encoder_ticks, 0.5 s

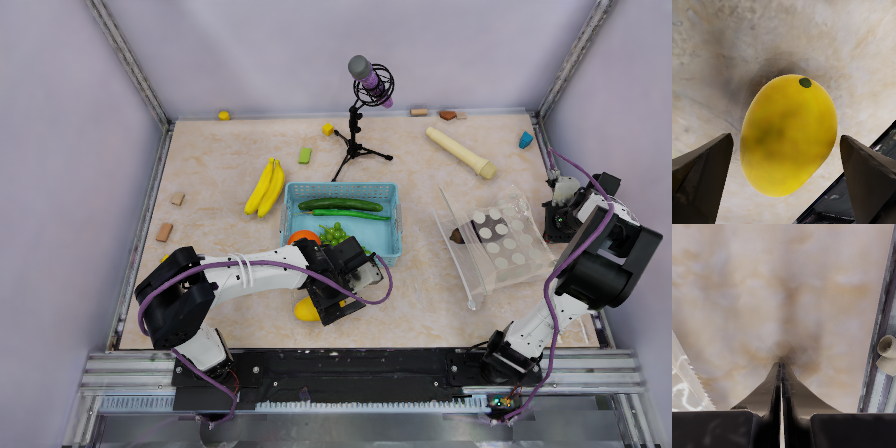R joints -35 104 63 -29 -14 -33, 317 -494 18, 41 2 -91, 1 -100 -1, 0. L joints -60 92 57 -43 1 6, 141 66 42, 7 -18 -98, -92 -40 1, 80. Camera -159 13 964, 48 3 -87, 0 -100 -3
1653,3232,2769,1721,1888,1676,0,1362,3094,2692,1555,2061,2120,80

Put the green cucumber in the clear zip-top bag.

1653,3232,2769,1721,1888,1676,0,1419,3086,2957,1274,2071,2181,32
